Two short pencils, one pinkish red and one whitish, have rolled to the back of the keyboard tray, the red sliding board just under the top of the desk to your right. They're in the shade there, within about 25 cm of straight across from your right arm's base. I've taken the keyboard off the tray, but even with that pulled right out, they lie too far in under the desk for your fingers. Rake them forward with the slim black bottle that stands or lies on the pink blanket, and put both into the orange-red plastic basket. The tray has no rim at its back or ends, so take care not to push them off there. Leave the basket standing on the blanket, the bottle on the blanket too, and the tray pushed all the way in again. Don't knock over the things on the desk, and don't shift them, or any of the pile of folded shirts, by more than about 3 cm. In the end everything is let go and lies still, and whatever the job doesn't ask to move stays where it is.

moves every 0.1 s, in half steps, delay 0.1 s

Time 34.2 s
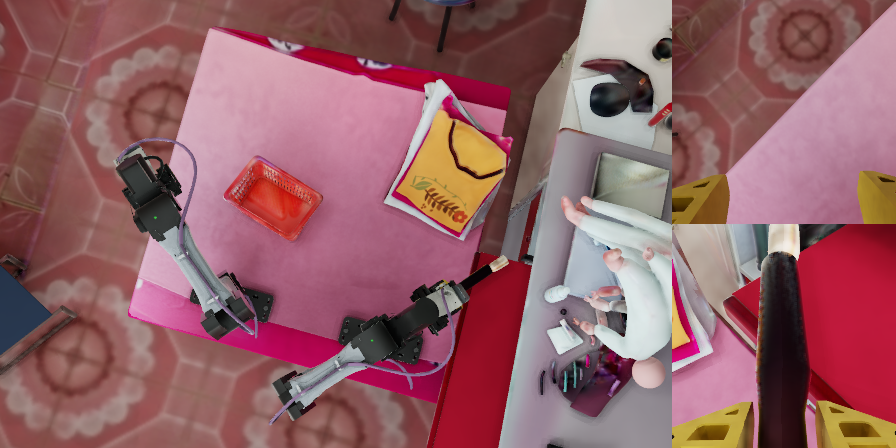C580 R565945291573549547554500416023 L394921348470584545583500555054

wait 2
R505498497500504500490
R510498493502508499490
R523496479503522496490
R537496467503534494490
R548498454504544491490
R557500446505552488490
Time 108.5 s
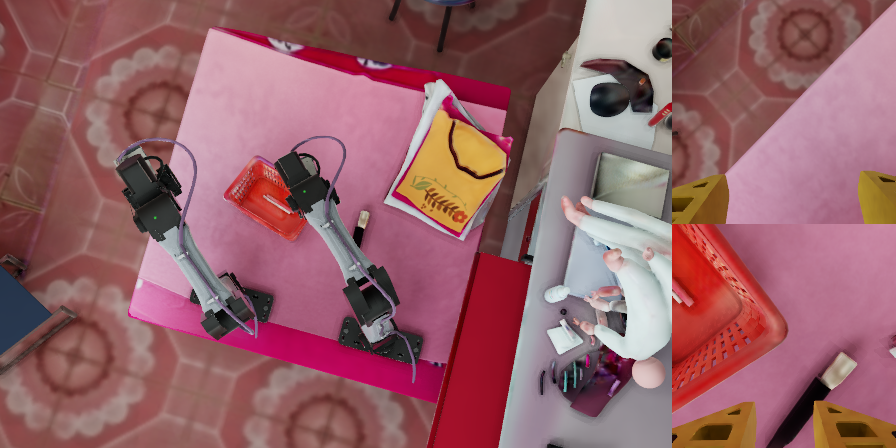C580 R489954345512597522592480535021 L394922348470584545583500556054

R592472485531556495500
R593474482533556494500
R593474482533558494500
R592478477533558494500
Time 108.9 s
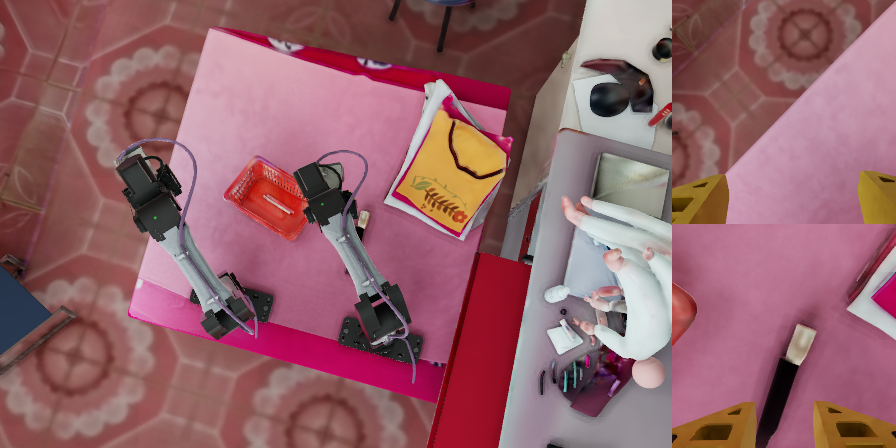C580 R502953342522594527596475508021 L394922348470584545583500556054

R594480476533556494500
R594482472534556491500
R593482470534556491500
R590484469535556490500
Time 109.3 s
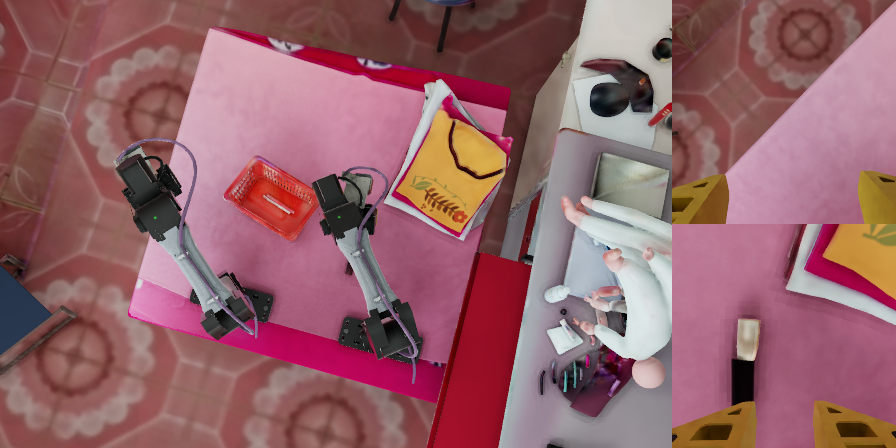C580 R515953337533589530594472479021 L394922348470584545583500556054

R591486467535556490500
R589488463535556490500
R588488461535554490500
R585488459535554490500
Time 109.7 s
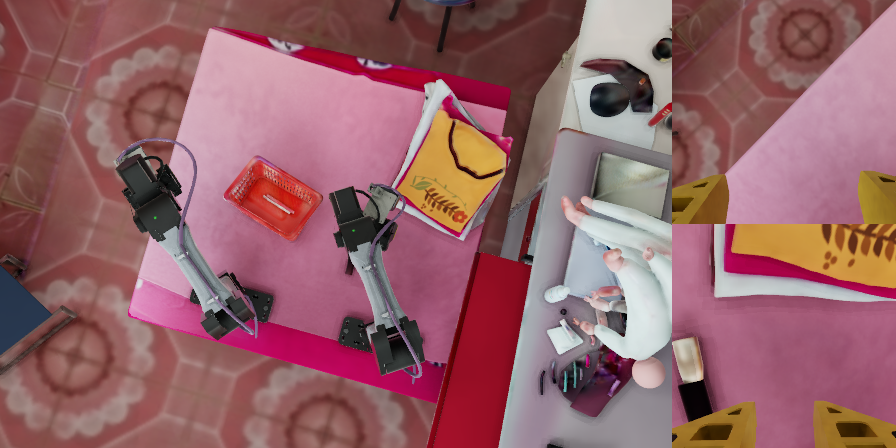C580 R528953331545584530584473453021 L394922348470584545583500556054

R584490457535554488500
R580492455536554487500
R577494454535552485500
R574494451534550486500
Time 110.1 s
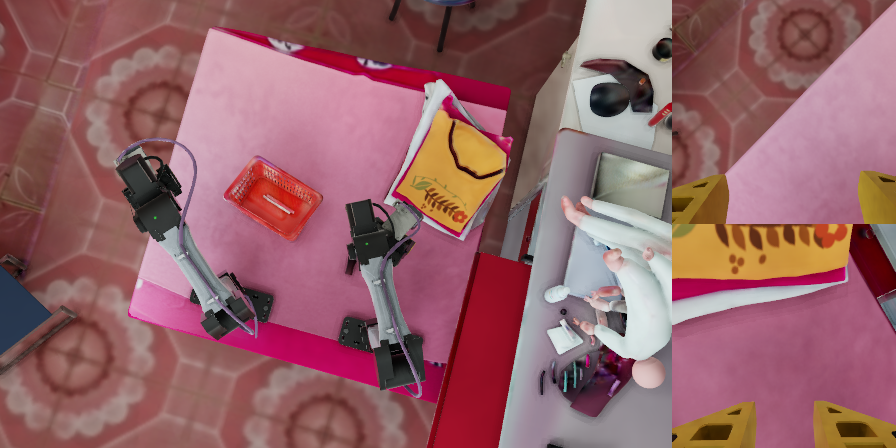C580 R539955324555579527568477430021 L394922348470584545583500556054

R571492450534550486500
R568494450533548485500
R564496450531548486500
R559496450530546484500
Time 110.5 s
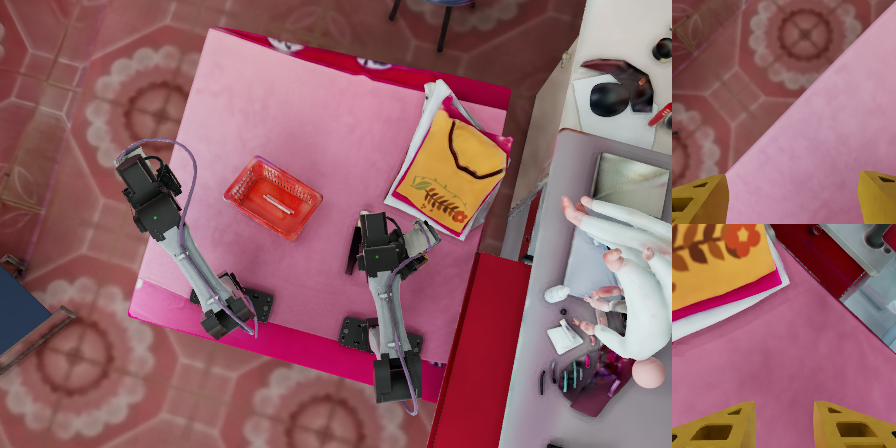C580 R548956316564574522548484414021 L394922348470584545583500556054

R558496451530544484500
R552498454525536484500
R551498459524530485500
R548498476516516487500
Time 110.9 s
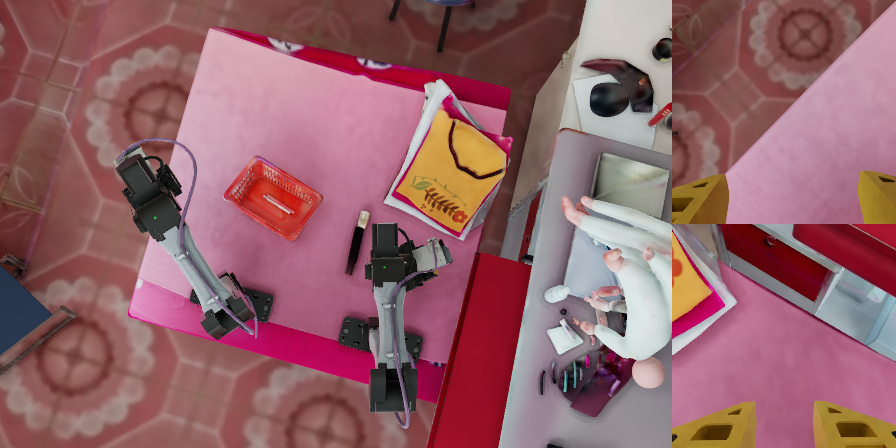C580 R556958308571569516529492405021 L394922348470584545583500556054

R551496489510502490500
R560492493507492492500
R565488494505486493500
R570486494505484493500
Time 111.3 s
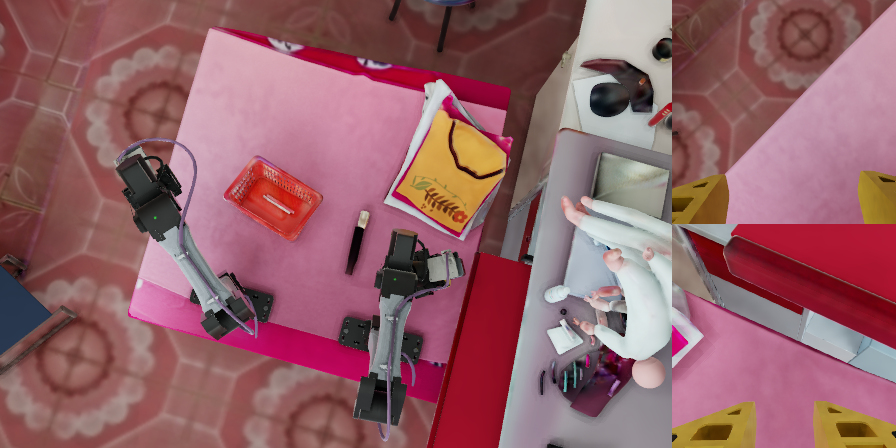C580 R565959303574566513520497402021 L394922348470584545583500556054

R572486498505482493500
R573484497507482492500
R576482498508482489500
R583478489506486486500
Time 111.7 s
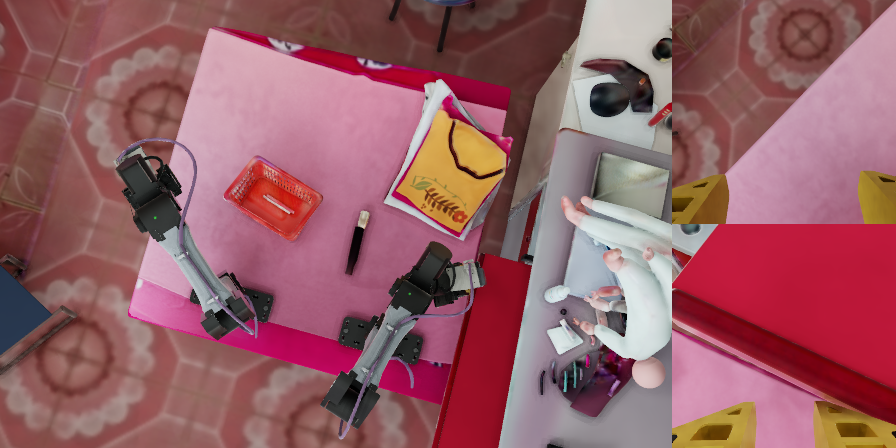C580 R576959299573567514520500402021 L394922348470584545583500556054

R583478485503490485500
R562476494500490484500
R558478494500492484500
R554478491500496484500
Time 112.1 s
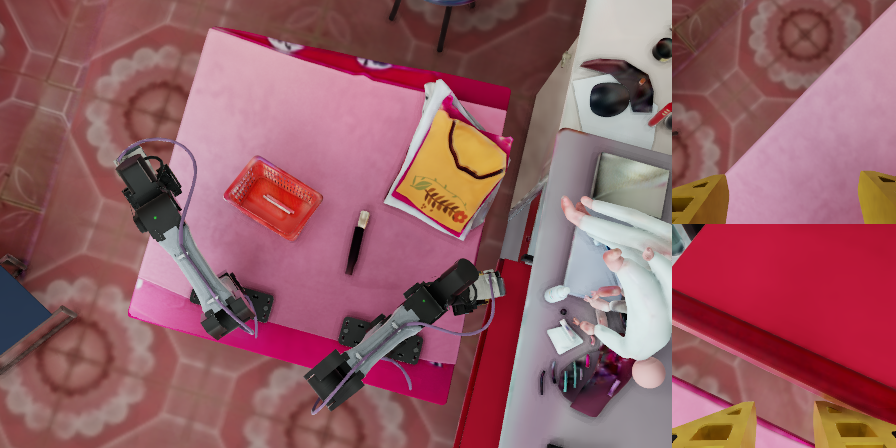C580 R585960295573567515519501402021 L394922348470584545583500556054

R554476487503498485500
R554474487503500485500
R549472490503500485500
R545470494503500485500
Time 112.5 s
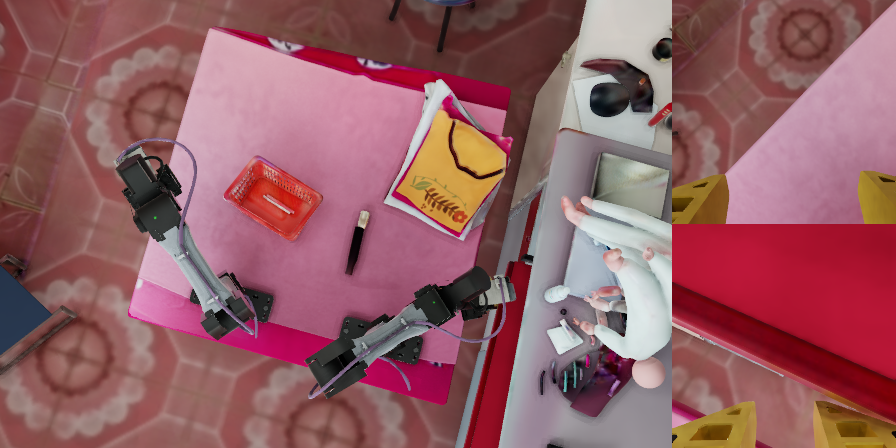C580 R591962291572569513518500402021 L394922348470584545583500556054

R542464498502500483500
R537460501504498482500
R537458501506498481500
R540456499506500481500
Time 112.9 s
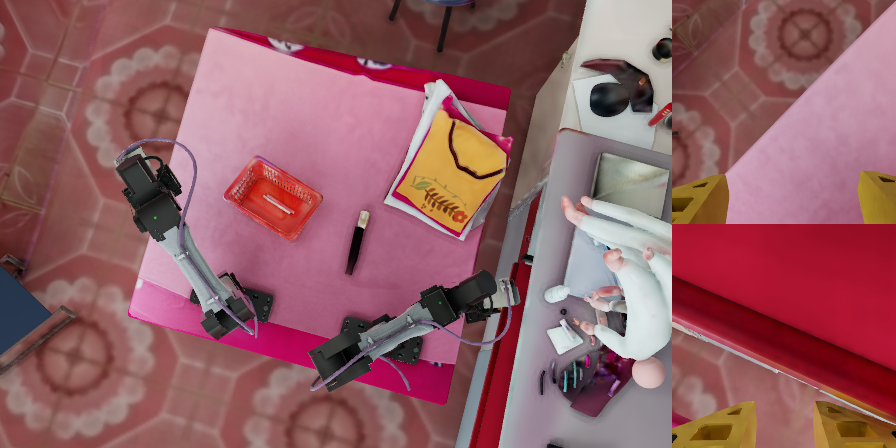C580 R592964290570570511517499401021 L394922348470584545583500556054

R543458495504502482500
R540456499503502480500
R538452500503500480500
R537450501505500479500
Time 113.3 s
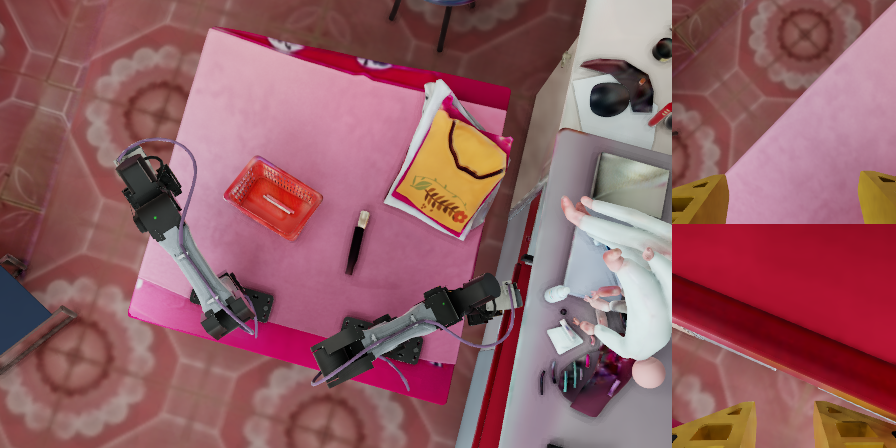C580 R594965288569572510515499401021 L394922348470584545583500556054

R537450501504500478500
R535450502504500478500
R534450504504500478500
R534448504504500478500
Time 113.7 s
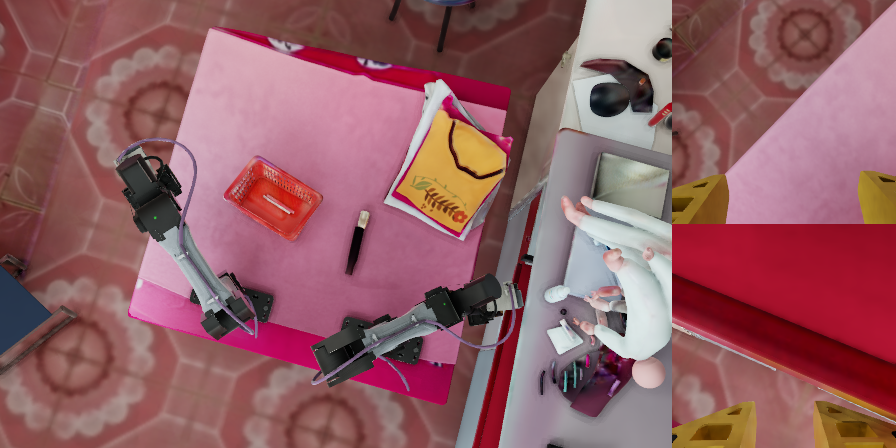C580 R594965288569572510515499401021 L394922348470584545583500556054

R534448504504500478500
R534450504504500478500
R532452505505500479500
R525462505504500482500
R521468505503500485500
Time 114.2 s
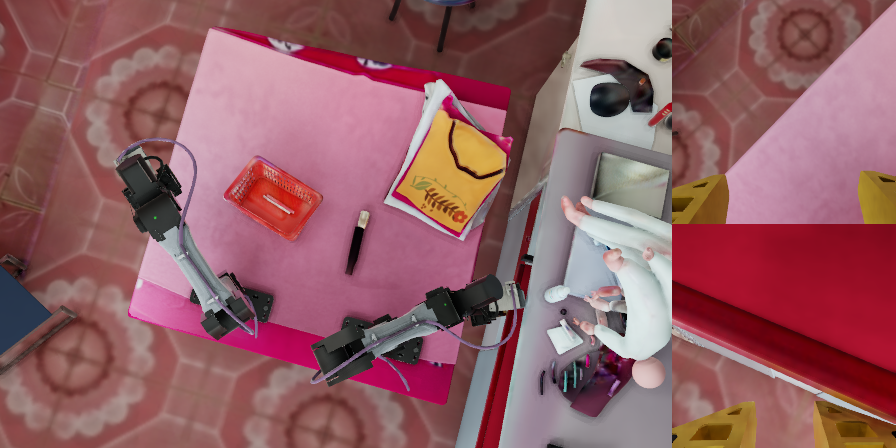C580 R596963288571570510516499401021 L394922348470584545583500556054

R521468505503502485500
R521468505504502486500
R521468505504502486500
R521468505504502486500
R521468505504502486500
R521468505504502486500
R521468505504502486500
R521468505504502486500
R521468505504502486500
R513472500503504489539
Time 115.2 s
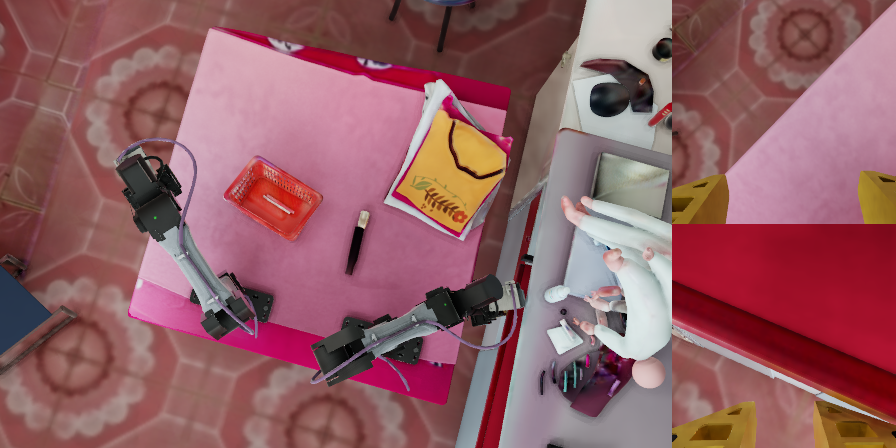C580 R596963288571570510516498401021 L394922348470584545583500556054

R507476496501508490539
R488480482497518495521
R472482456487534498500
R448466462486532496500
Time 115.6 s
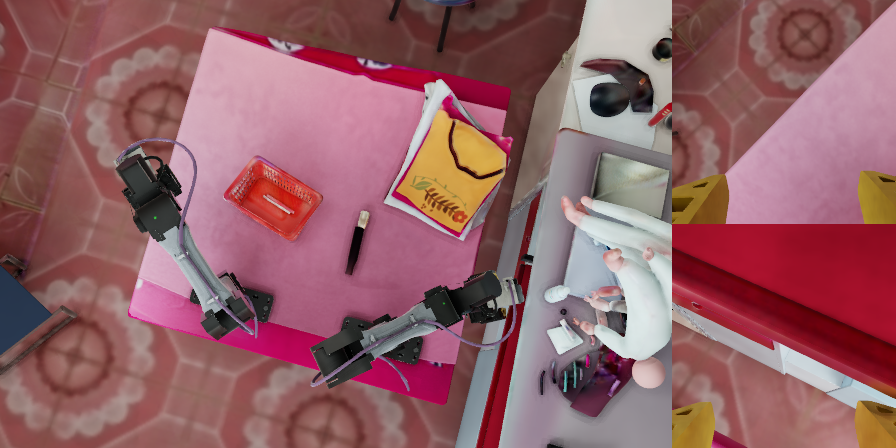C580 R594962290570570513518500402059 L394922348470584545583500556054

R423458480488526499500
R418458508496508502500
R428464518500500504500
R446484509499498507500
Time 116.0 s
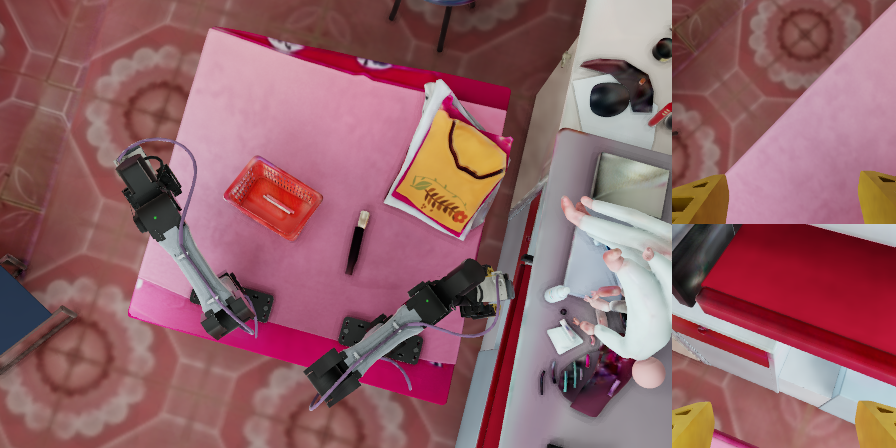C580 R588949293578562510513499401059 L394922348470584545583500556054

R458500502499498510500
R466518491495502512500
R470526487493504513500
R472528486493504513500
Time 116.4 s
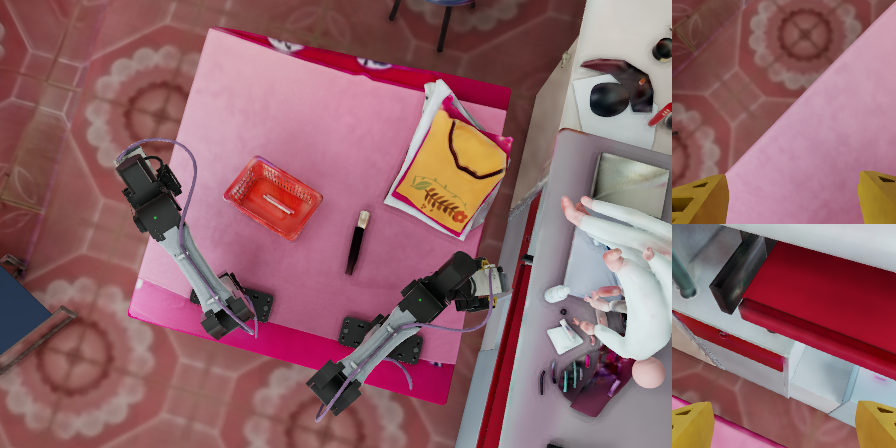C580 R586944296579560513516500401059 L394922348470584545583500556054

R474528485493504513500
R475526486495502512500
R475526486495502512500
R479524486495502512500
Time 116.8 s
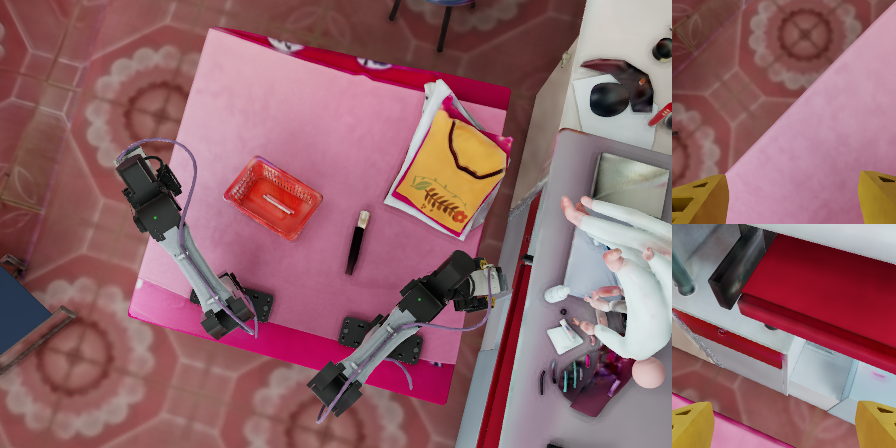C580 R585944296579560512515500401059 L394922348470584545583500556054

R484522488494502510500
R488520491495502507500
R493514495496500505500
R496510497
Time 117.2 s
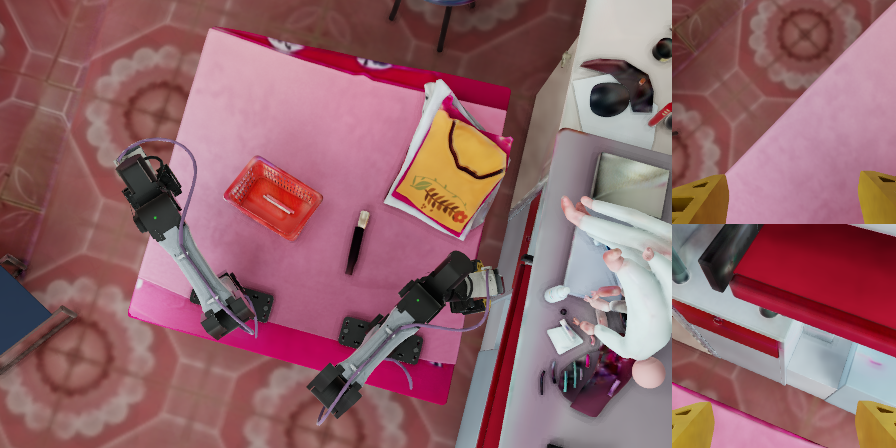C580 R583946294577563511514500401059 L394922348470584545583500556054

R499508498
R499506498
R499506498
R499506498
R500506500
R500504500
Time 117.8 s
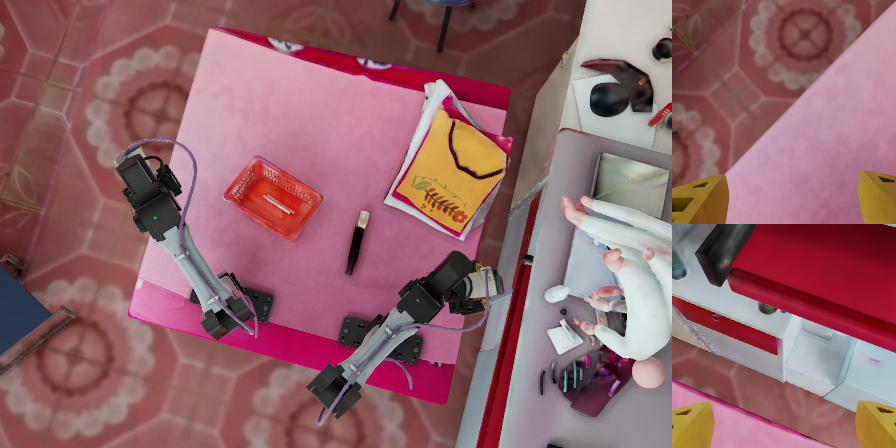C580 R582947294576564510514499401059 L394922348470584545583500556054

hold
hold
hold
hold
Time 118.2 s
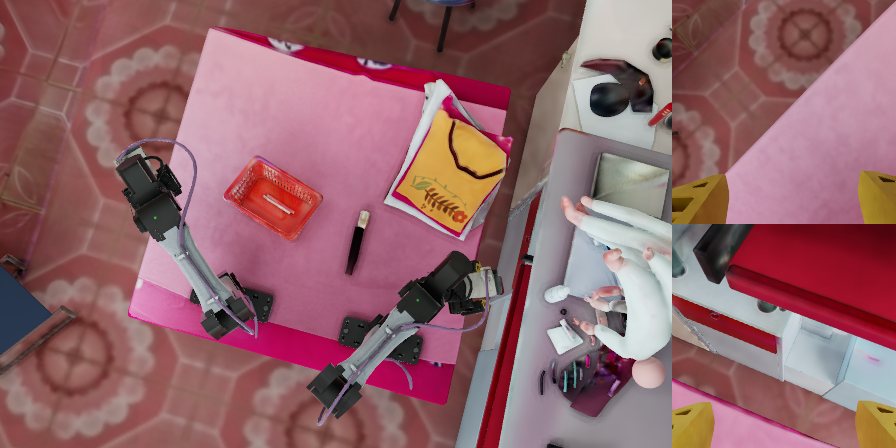C580 R582947294576564510514499401059 L394922348470584545583500556054

hold
hold
hold
hold
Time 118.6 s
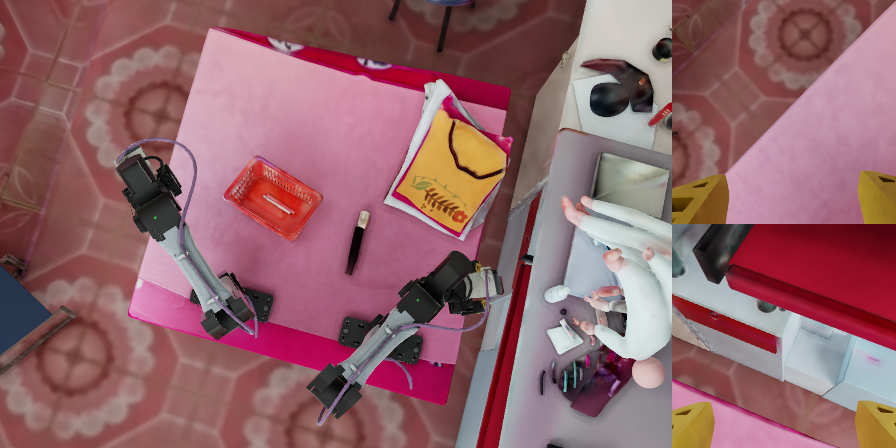C580 R582947294576564510514499401059 L394922348470584545583500556054

hold
hold
hold
hold
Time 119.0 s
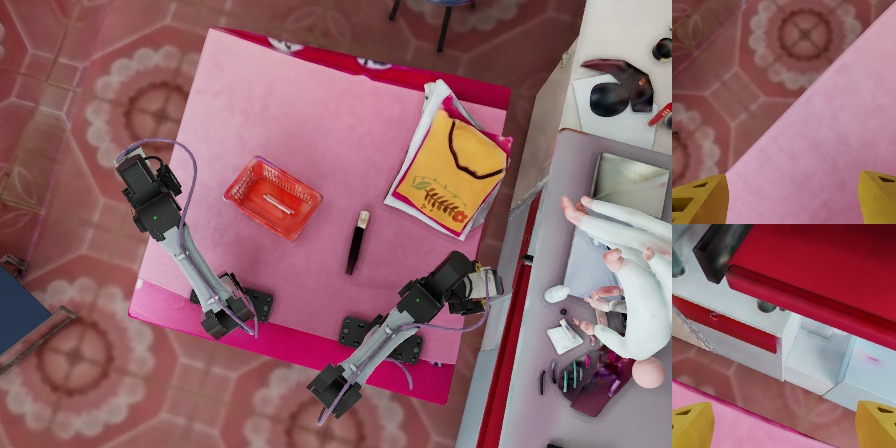C580 R582947294576564510514499401059 L394922348470584545583500556054

done
